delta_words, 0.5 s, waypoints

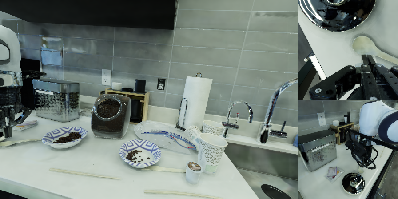R -470 249 385, 0 100 -2, 52 2 86, 5. Camera 301, 2 18 98, 99 -11 0

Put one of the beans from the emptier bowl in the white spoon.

R left 6 down 18 away 6 tipaway 1 close 5
